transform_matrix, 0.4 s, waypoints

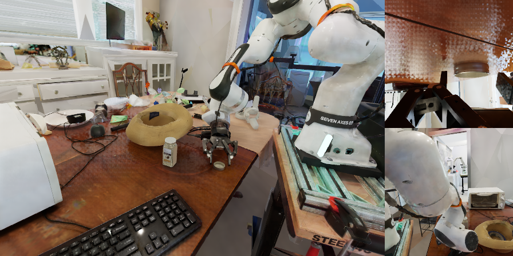R 309 62 20, -21 80 -56, -97 -25 1, 65. Camera 264 665 421, 24 -88 -41, -95 -30 8
matrix: 0.127 -0.969 -0.211 0.309 -0.545 -0.246 0.801 0.062 -0.828 0.014 -0.560 0.020; gripper: 0.065

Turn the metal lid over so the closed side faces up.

matrix: 0.139 -0.969 -0.204 0.311 -0.552 -0.246 0.796 0.062 -0.822 0.002 -0.570 0.016; gripper: 0.066
